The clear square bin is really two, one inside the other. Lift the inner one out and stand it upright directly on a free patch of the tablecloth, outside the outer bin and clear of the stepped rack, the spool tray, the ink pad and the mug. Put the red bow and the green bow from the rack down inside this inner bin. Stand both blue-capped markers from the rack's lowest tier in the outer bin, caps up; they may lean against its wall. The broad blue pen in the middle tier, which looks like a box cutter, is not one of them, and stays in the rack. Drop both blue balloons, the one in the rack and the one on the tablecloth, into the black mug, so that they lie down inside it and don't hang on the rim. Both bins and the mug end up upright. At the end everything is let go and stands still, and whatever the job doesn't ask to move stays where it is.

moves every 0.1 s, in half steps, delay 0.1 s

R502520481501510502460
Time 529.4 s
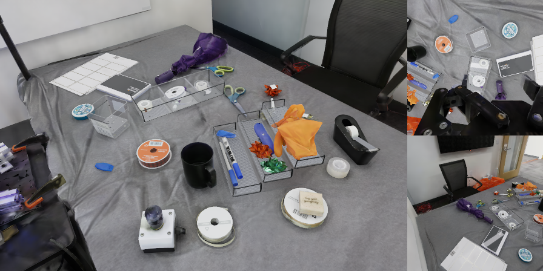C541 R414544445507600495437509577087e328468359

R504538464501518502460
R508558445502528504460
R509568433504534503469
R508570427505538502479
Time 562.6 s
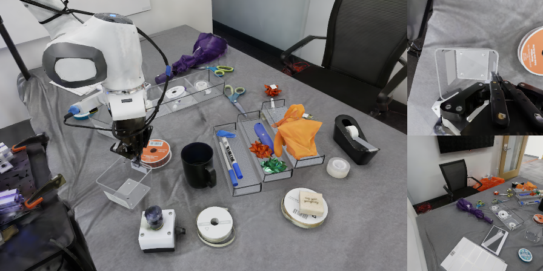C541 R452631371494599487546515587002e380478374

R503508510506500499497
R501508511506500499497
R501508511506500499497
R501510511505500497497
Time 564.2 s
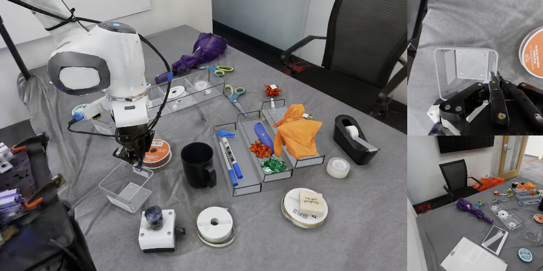C541 R453635371494599487546514587014e383480375

R497498508504500500520
R498494505502500499511
R499492503
R497494504
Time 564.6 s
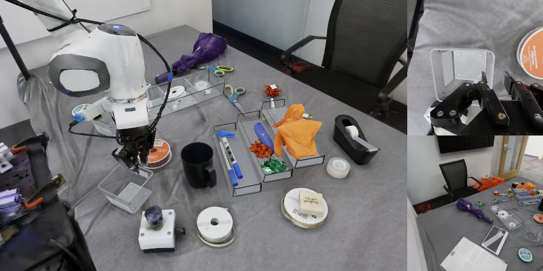C541 R453636372494599489546512588034e384481375

R496494502
R496494502
R496494502
R496494502
R496494500
R496496500
R494496501
R496498500
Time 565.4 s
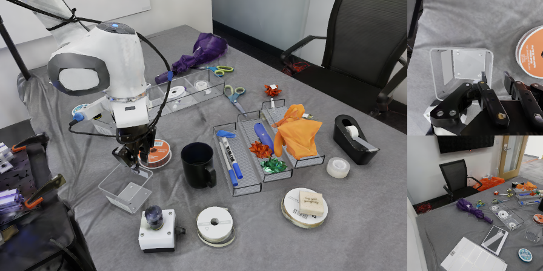C541 R453635372495599489546512588034e383480375

R496500500
hold
hold
hold
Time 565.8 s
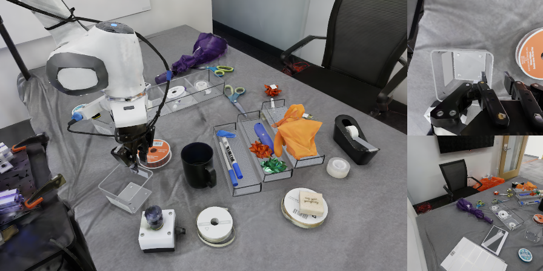C541 R452635372495599489546512588034e383480375

hold
hold
hold
hold
hold
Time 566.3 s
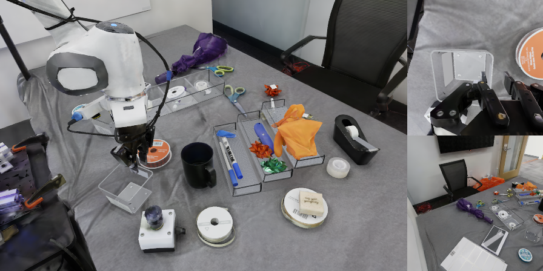C541 R452635372495599489547512588034e383480375

hold
hold
R502474499
R502446499
R510402502503492501528
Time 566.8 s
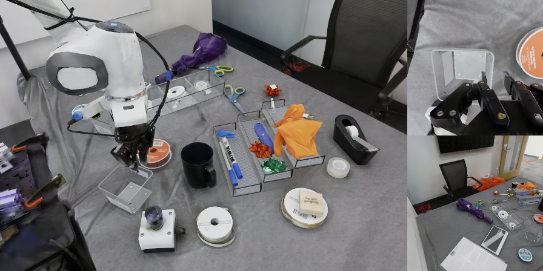C541 R453633372495599489546512588034e380479374

R518366504505484502528
R550358510507472501524
R578366512507464501515
R594410513507466501507
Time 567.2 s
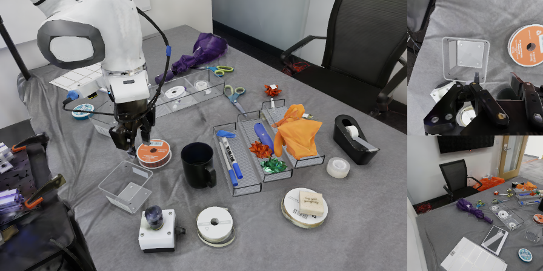C541 R458615373497599490538510592062e373474371

R600454512505470502500
R603490513506474504500
R580512511505480506500
R586522515504480507500
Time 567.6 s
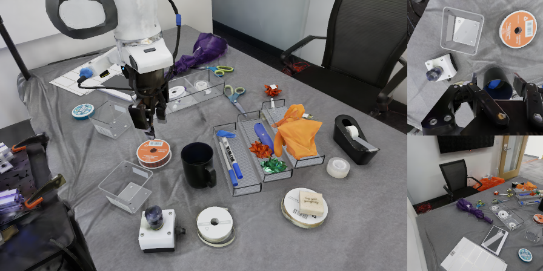C541 R471606374500600492526508596062e373474371

R592526518505480506500
R606524523505478506500
R589522520505482506500
R590524519507482505500
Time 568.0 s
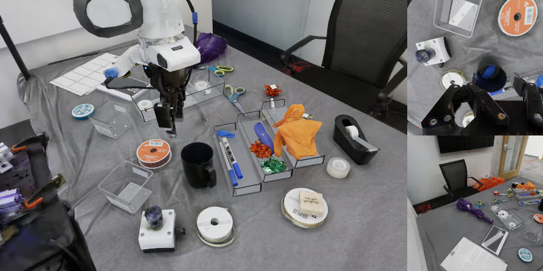C541 R483606376501600492517508598062e381479373

R596524521507482505500
R606524523510478506500
R587524521507482505500
R591526521507482505500
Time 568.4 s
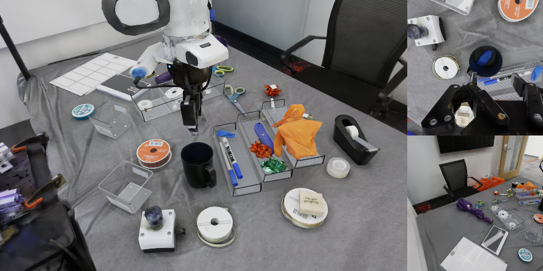C541 R494606377501600493509507599062e388484374

R595528524507480505500
R606526527510478506500
R589526525510482506500
R593530525510482506500
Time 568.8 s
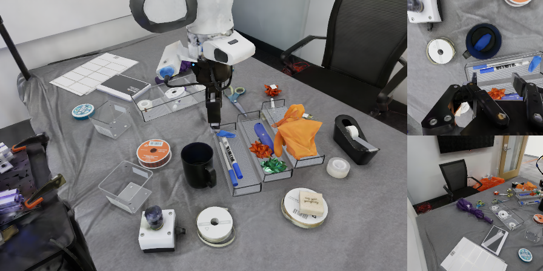C541 R506606379501600494501506600062e396491375

R598534525512480505500
R607536529512478505500
R589536525511482504500
R586552524511482504500
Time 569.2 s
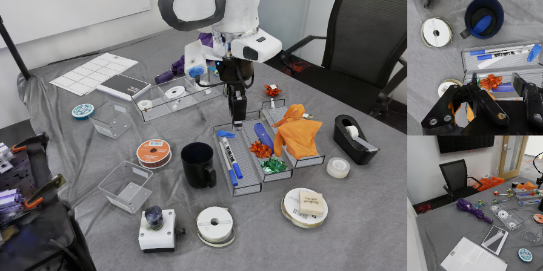C541 R518607380501600495493505600062e404499375

R580562525511484504500
R575568525512484505500
R570566523512486505500
R557558520511488504500
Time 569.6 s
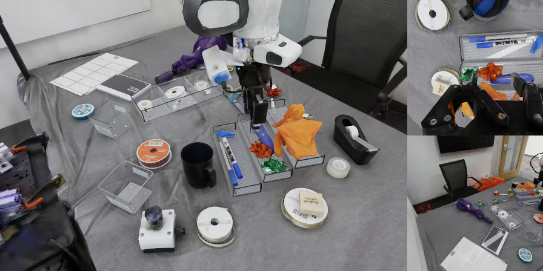C541 R527611381501600495487505599062e410509375

R543556519511490504500
R530554519511492504500
R520552517511494504500
R515550517511494504500
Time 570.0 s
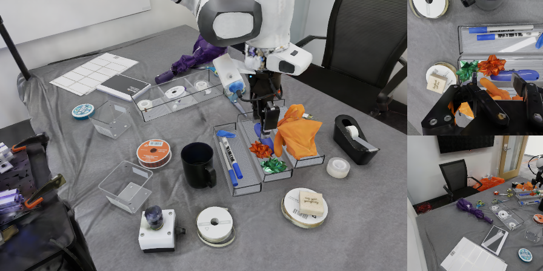C541 R531616382501600495485505599062e414517375

R513548516511494504500
R512546514511494504500
R512546514511494504500
R509544513511496504500
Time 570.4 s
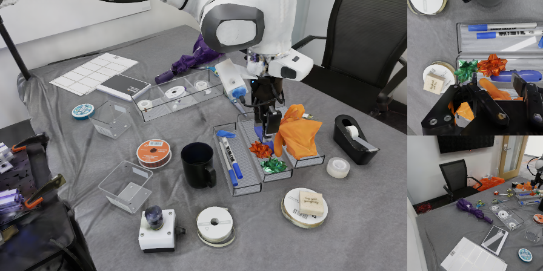C541 R532619382501600495484505599062e416520375

R509538513511496504500
R506534512511496504500
R505530513511496504500
R503528514511496504500
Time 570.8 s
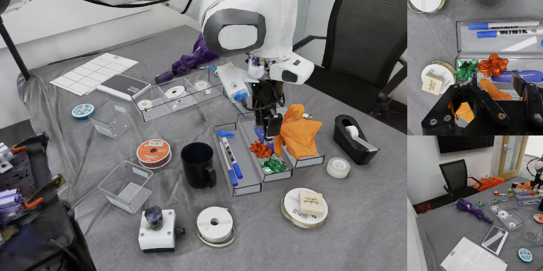C541 R533620382501600495484505599062e416522375

R503526514511496504500
R503528514511496504500
R503524510511496504500
R503518505505498502500
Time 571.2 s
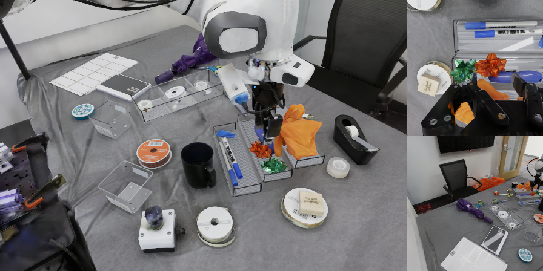C541 R533623384500600499482501598062e417523375

R504508503
hold
R500496504
R497496504
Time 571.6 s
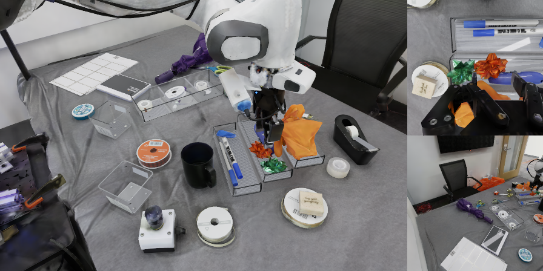C541 R533624384500600500482500598062e418525374

R497498499
R495498498
R495498498
R495498498
R495498498
R495498498
R495498498
R496498497
R496498497
R496498497
R496498497
hold
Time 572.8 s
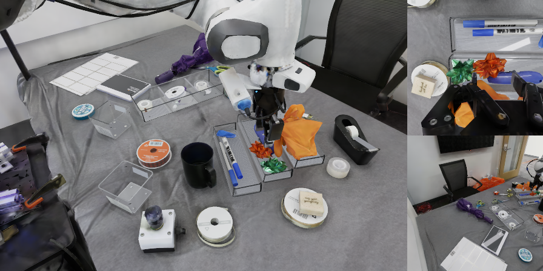C541 R533624384500600500482500598062e418525374

hold
hold
hold
hold
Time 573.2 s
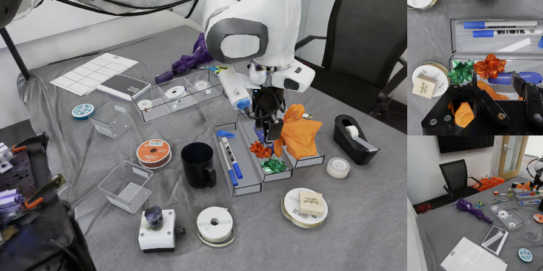C541 R533624384500600500482500598062e417525374

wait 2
R503518501
R503534501
R503548501
R507554501
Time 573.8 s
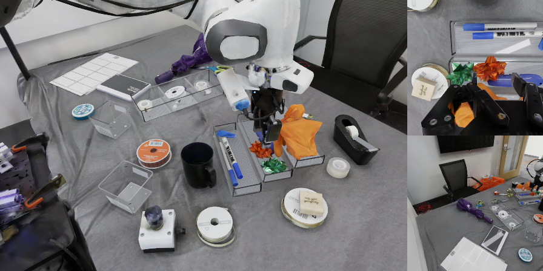C541 R531626384499600500482500598062e417525374

R513548503
R514544502
R515538503
R518534504
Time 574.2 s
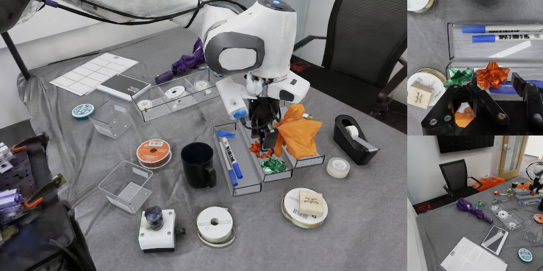C541 R531631383498600499482500598062e418527374

R518526504
R518526504
R518528504
R518530504
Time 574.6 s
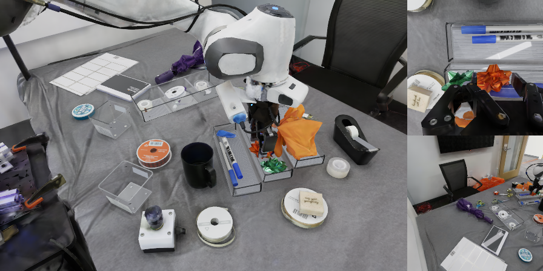C541 R530633383498600499482501598062e418528374

R518532504
R520528503
R521522505
R518518504
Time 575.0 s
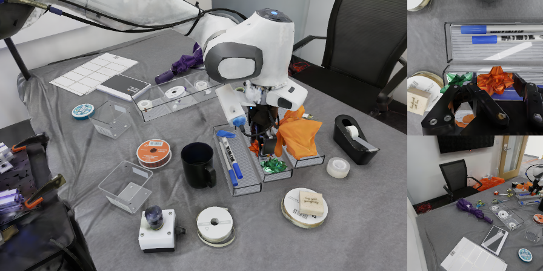C541 R530635383498600499482501598062e418529374

R518518504
R518518504
R518518504
R518516504503498496460
R515512503504500498460
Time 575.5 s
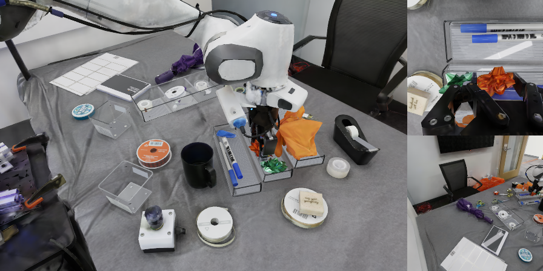C541 R531637383499600499482501598058e419530374

R513504503504500498460
R505504497502500499460
R501508497501500502460
R497510499501500502465
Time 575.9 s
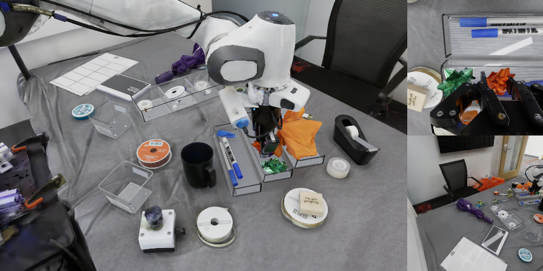C541 R533636384501600500482501598035e419531374

R497510499501500502465
R495510498501500502465
R495510498
R495510498
R495510498
R495510498
R495510498
R495510498
R495510498
R495510498
R495510498
R495510498
R495510498
R495510498
R495484498
R495458498
R487414496501498502490
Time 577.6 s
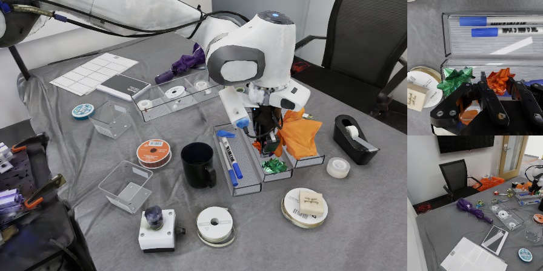C541 R534636384501600500482501598034e419530374

R477370494
R445346485502496504490
R438374484501496506490
R408380477500494509490
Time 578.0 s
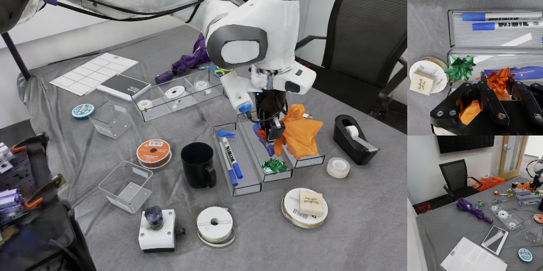C541 R535620384504600501482500598034e416523374

R384416471498492510490
R368440466498490510490
R358456464499490507490
R384468469497492504490
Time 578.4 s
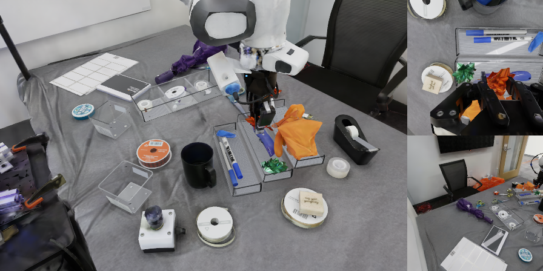C541 R525612381501600501481499598034e410508373

R381474468497492504490
R378478468498492501490
R369480463498492501490
R390480468498492501490
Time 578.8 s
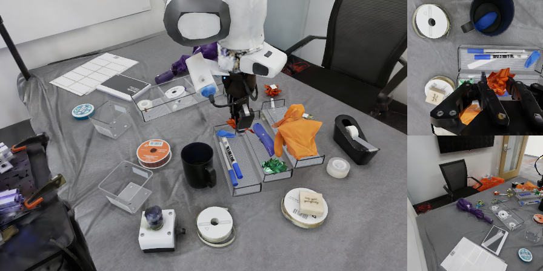C541 R513612378500600501480499598034e403498372

R385476468498492501490
R383476468497490499490
R375478465497490499490
R392478469497492499490
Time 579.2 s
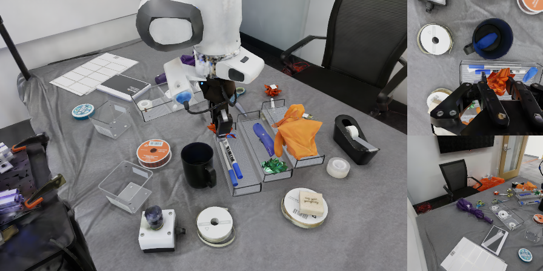C541 R501612375499600501478499598034e397490370

R388476469497492499490
R385476468499492498490
R375478465499490498490
R395478470499490498490
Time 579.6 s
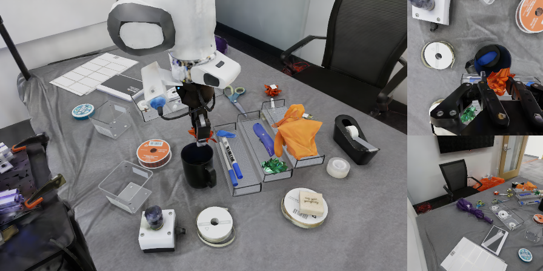C541 R490613372499600501477499597034e390484369

R391476470499492498490
R388476469498492496490
R378478468496490497490
R396478472497490499490
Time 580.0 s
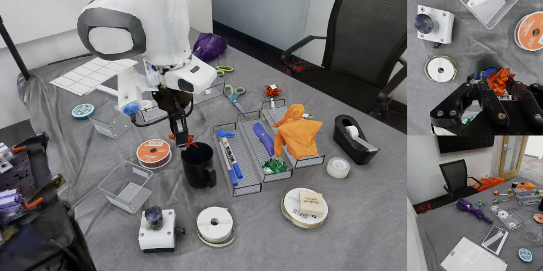C541 R479613368499600501476499597034e382479367

R393480474499490498490
R389482471499492498490
R380484467498492496490
R399484473498492496490
